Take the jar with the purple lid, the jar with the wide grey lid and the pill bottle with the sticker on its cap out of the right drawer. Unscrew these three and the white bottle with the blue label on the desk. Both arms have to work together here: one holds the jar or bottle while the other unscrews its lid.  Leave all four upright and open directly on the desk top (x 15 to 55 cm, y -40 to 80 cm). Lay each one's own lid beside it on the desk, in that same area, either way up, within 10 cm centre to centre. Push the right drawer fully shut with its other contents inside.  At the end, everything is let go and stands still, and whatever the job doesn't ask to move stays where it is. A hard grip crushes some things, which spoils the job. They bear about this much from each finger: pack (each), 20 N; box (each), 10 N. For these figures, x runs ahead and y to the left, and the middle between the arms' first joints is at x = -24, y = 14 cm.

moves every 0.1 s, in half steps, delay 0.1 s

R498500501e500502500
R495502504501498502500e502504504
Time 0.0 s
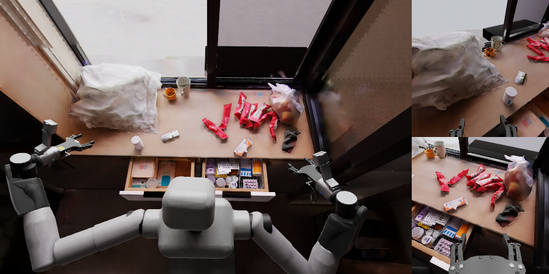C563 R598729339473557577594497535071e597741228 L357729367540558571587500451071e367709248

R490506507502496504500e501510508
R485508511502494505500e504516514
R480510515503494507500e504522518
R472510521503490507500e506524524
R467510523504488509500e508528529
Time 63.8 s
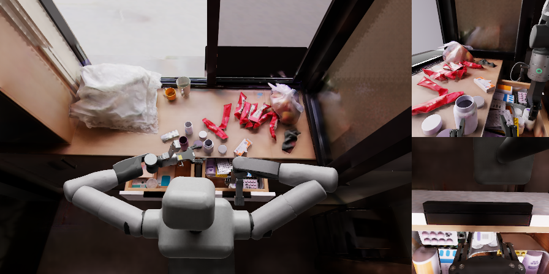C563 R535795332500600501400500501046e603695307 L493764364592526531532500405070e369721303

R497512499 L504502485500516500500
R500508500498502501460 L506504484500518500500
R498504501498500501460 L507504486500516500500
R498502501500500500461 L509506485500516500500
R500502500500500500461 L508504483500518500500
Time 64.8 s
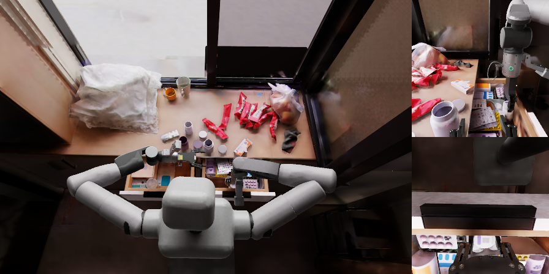C563 R535796331500600500400500501040e604699308 L496766357597526505504501400070e372720309

R500472500500508500490 L513506485498508501500
R499470503501512502490 L513506485500508500500
R499470503503516501490 L513506485500506500500
R498468501502518499490 L513508485498506501500
R498468501500518500490 L515508485497506499500
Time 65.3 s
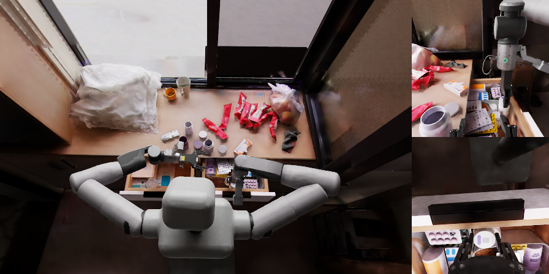C563 R535790331500600499401500511040e606697305 L499766354597526499498501400070e373721311

R499470503500516500490 L515510485498506501500
R501470502502516499490e498474486 L513510485498506501500
R500470500503518501490e495470485 L514510487498506501500
R501470502502518499490 L514510487498506501500
R501470502502518499490 L516508486498506501500
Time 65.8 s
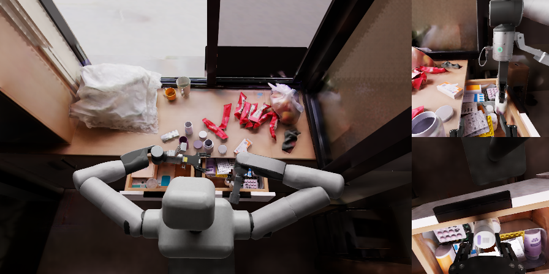C563 R535783331500600499404500527040e606693302 L502767351596526494494501400070e375721314

R500470500502516499490 L516508486500506500500
R499468503503516501490 L517510488500506500500
R499468503503518501490 L515510489498506501500
R496470506500522500490e491470491 L515510489498506501500
R493472510500522500490e485464496 L517508488497506499500
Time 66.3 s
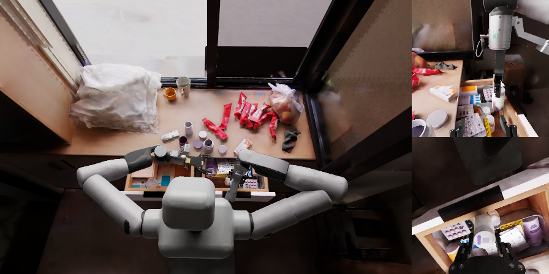C563 R535776331500600499410500543040e606690299 L506769349596526489489501401070e378722318

R493476518502524499490 L517508488497506499500
R490480522502526499490 L517508488498506501500
R487482525502526499490 L517506490500506500500
R487484525502526499490 L517506490500508500500
R486486524502526499490e474468511 L516506491498506501500
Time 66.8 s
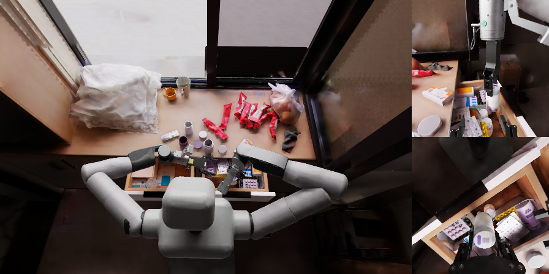C563 R533771335500600499422500563040e602684300 L510770347595526484484501401070e381723321

R486488522500524500490e473466512 L516506493
R489486525501524497490 L518506492
R489486525501526497490 L518506492
R484484523502526499490 L518506492
R482486519500526500490 L518506492
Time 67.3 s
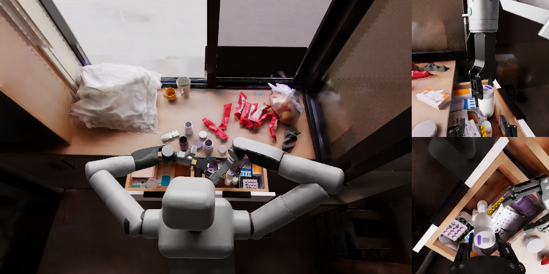C563 R529767340500600500439500579040e596678303 L513771346595526483482501402070e383724324

R490490511500516500490 L512504493
R488490507 L511504495
R485488506 L513504494
R485488506500502500490 L513504494
R485486505e479478503 L513498494
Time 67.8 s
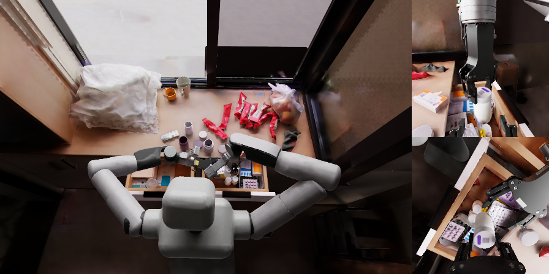C563 R526764343500600500447500585040e593676305 L516771345595526483482500402070e385724325

R480484504500504500490e475474502 L513490494
R479480507 L515484494
R478480505502504499490 L515482495
R478480505 L515484495
R478480505500504500490 L513484494
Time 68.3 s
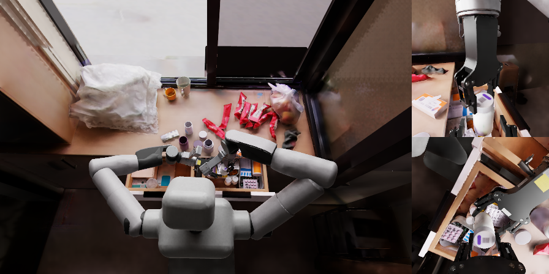C563 R521761344500600500450500586040e589672306 L519769344595526483482500402070e386724326

R486486504 L508490494
R494494501e487486495 L505494496
Re489486494 L503498497500500500460
L503500497500500500460
L503500497500502500460
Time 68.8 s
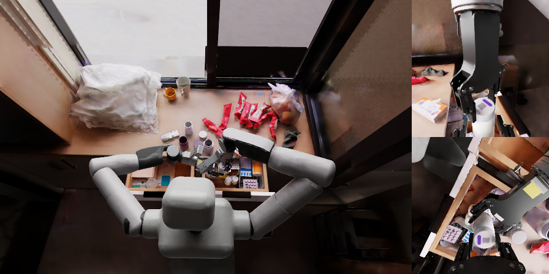C563 R519758344499600500451500587040e586669306 L520767344595526483482501402051e386723327

L504500498500500500460
L502500499500500500460
L502500499500500500460
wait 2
R498500501500462500490
R498498501500424500490
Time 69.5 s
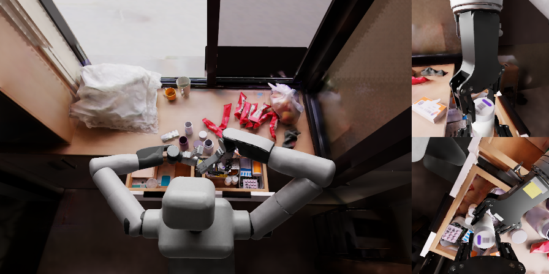C563 R519758344500600500446500584040e586669306 L520767344595526483482501402043e386723327

R498498501500410500490
R498498501500412500490
R496500502499412503490e494496501
R496500500499412503490e490490498
R498498501500414500490
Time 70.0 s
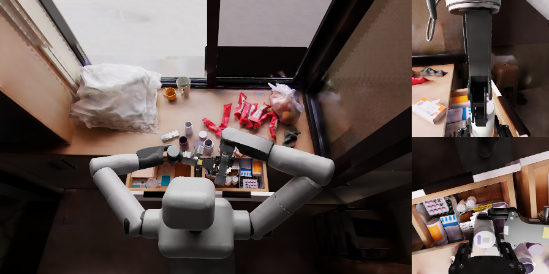C563 R519758345500600500402500519040e586671308 L520767344595526482481501402043e387723327

R498498501500412500490
R498500501500412500490e498506510
R497500499498412501490e501510513
R499488498500450500490
R500480500498488501490
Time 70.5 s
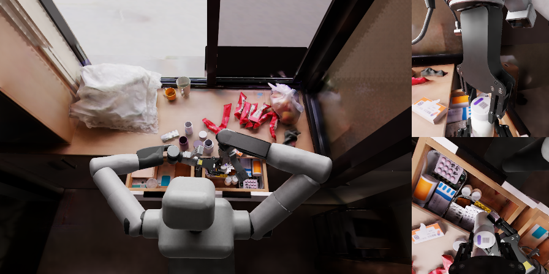C563 R519757345501600500416501445040e585671310 L520767344595526482482501402043e387723327

R500472500
R501472502e488472477
R502482505e490478483
R505492507
R503500503
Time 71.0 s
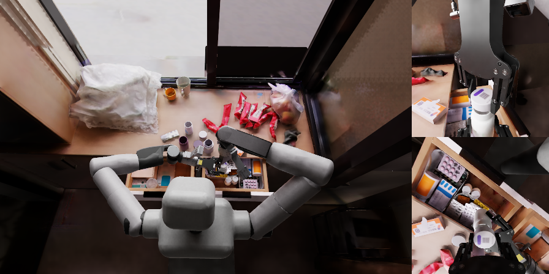C563 R518752344500600499418499443040e584668307 L520767344595526482482501402043e386723327

R503502503
R503502503
R503500503
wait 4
R492500506501506502490 L487500501
R481500511501512502490 L477500502499498498490
R474500509501514502490 L471500500
R474502509499514503490 L471500498500498500490
R474502509499514503490 L471500498
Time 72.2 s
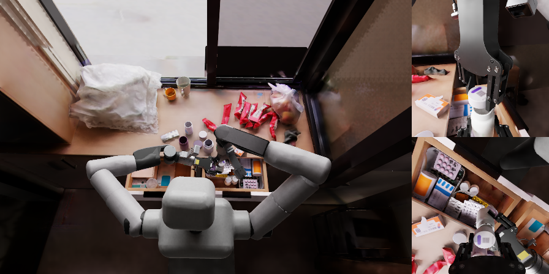C563 R515752347499600500413499450040e581667308 L516767345595526484484500401043e383723324

R476502511499514503490 L471498498
R476502511499514503490 L471498500500500500490
R474502511499514503490 L471500500500498500490
R474502509499514503490 L471500500
R475502509499514503490 L472498497502498499490
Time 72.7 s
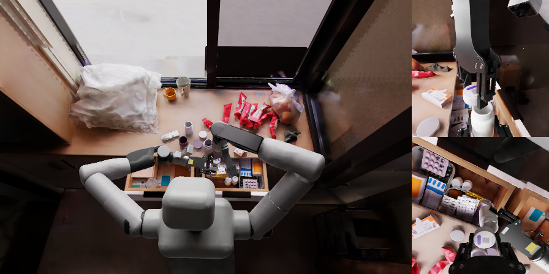C563 R509752350497600501408497461040e575665310 L508768346596526486486500401043e379722319

R475502509499512503490 L473498499
R474502511499512503490 L473498499
R474502511499514503490 L471498500500498500490
R474502511499514503490 L470498502
R474502509499514503490 L471498498
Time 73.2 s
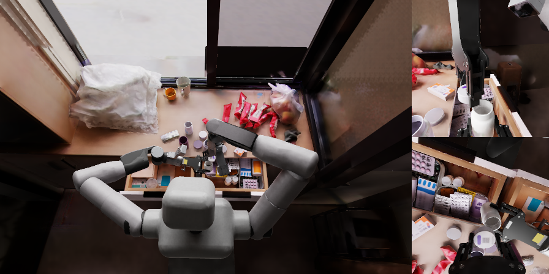C563 R503752353495600501404495473040e570663312 L501767347596526489488500401043e374721313

R474502509499514503490 L471500500500498500490
R475502509499514503490 L472500501
R474502511499514503490 L473498499
R474502511499514503490 L471498500502498499490
R476504511501514502490 L470500502
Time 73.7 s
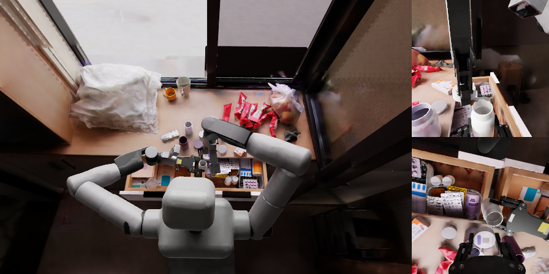C563 R497752356492600502401493485040e565662313 L494767347596526490490500400043e371720308

R476504511501514502490 L471500500
R474502509499514503490 L471498500500498500490
R474502509499514503490 L470500502
R476502511498512501490 L471500500
R476502511498512501490 L472500501502498499490
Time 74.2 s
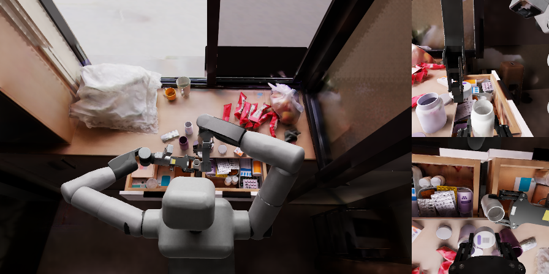C563 R491752358491600503400491497040e560661315 L487767348596526493492500400043e368720301

R474502511499514503490 L472500506
R476504511499514503490 L471500504501498502490
R476504511499514503490 L471500504501496502490
R474502511499514503490 L471500504
R474502511501514502490 L472500501500498500490
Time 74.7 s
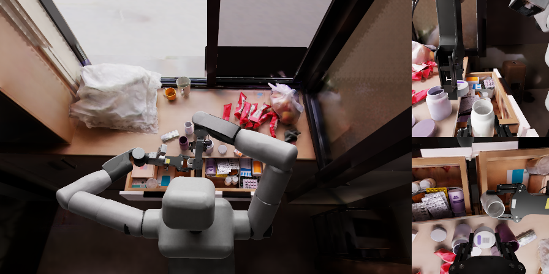C563 R485752362489599504401489510040e555662317 L480767349596526496496500400043e366719296

R476502511501514502490 L472498506
R474502509499514503490 L470498507500496500490
R474502509499514503490 L470498507
R474502509499512503490 L472500506500496500490
R474502509499512503490e488512516 L473500508
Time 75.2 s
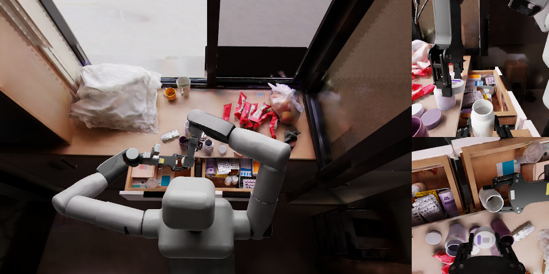C563 R479752365488599505403487522040e550662318 L472767351596526499499500400043e365719291

R474502509499514503490e488514518 L472498506502498499490
R471504508499514503490 L470498507502496499490
R471502508499512503490 L470500507
R473502508499512503490 L472500506500496500490
R473502508499514503490 L473498508
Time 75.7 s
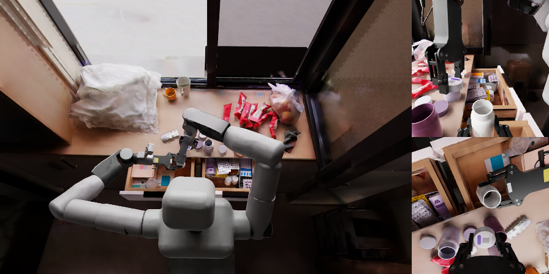C563 R473752368486599507407485534040e546664321 L465767353597526502502500400043e364719287

R473502508499514503490 L473498508500498500490
R473502508499512503490 L473498508500496500490
R474502509499512503490e489516516 L473498508
R473502508499514503490e490516517 L471498508502496499490
R470504507500516504490 L473498512
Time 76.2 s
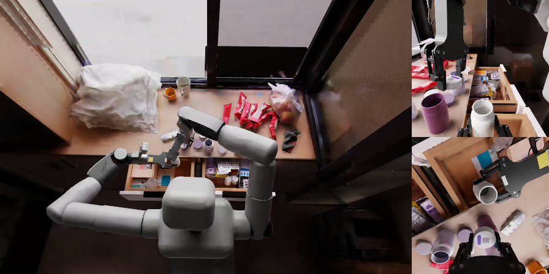C563 R468752371486599509412483545040e542666323 L458768355596526505505500400043e363718284

R470506507500516504490 L474498509500496500490
R473506508500518504490 L474498511500496500490
R474506509499520503490 L473498512500494500490
R474508509500522504490e488518516 L473498514
R473512508498524505490e493522518 L473496512502496499490
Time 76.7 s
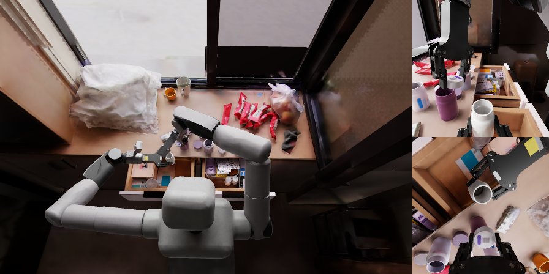C563 R462753374485598512422480560040e538668325 L451768357596526509509500400043e363718282

R474514505498520505490 L475496513502496499490
R475514507500516504490 L475498513500494500490
R476518504499508503490 L476498515
R478520505e489528520 L474498516500496500490
R480522504e493530523 L478498519502494499490
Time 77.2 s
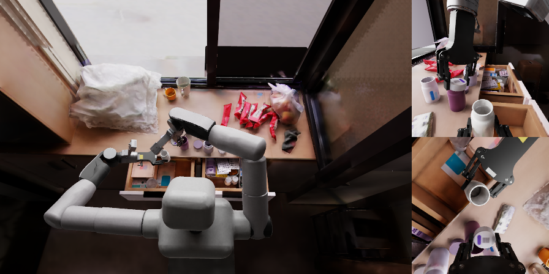C563 R456756377484598514432478570040e535672328 L445768361596526513514500401043e363718280

R480524500 L479496518502494499490
R483526501 L478498519500494500490
R486526504 L478498520501494502490
R490528502 L481498521501494502490
R492530501e500530520 L482498523502494499490
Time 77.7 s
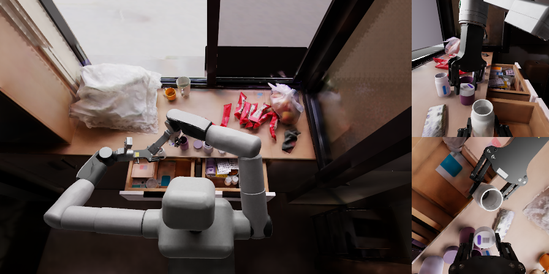C563 R453761378483598514432478570040e533677331 L439768366595526519520500402043e363718280

R494530501e503532521 L485498526502492499490
R491530495 L487500525500492500490
R496528500 L491500524500494500490
R498528501 L492500527500494500490
R499530498 L493500529500492500490
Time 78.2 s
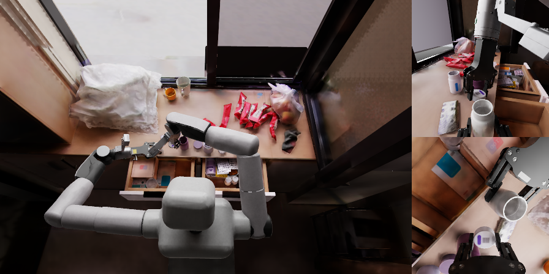C563 R452768378483598514432478570040e532683335 L435767372593526526527500404043e363718282

R498530496e505530517 L493502529500492500490
R498530496e508534518 L495508524500492500490
R496530491 L497514523500494500490
R498530495 L499522513
R499530498 L501528508
